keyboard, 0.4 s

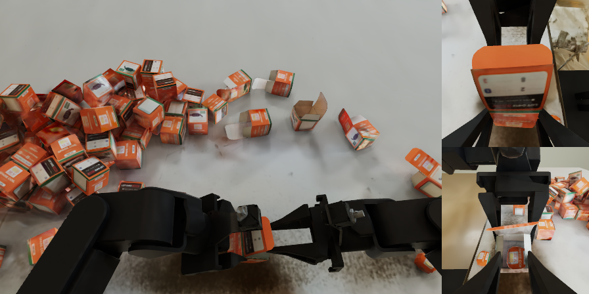R 96 433 108, -96 26 -4, -4 -1 100, 30. L 46 452 105, 70 71 2, 3 1 -100, 47. Camera 579, 3 84 54, 100 -4 0

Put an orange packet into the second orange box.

R> x14 L> x7
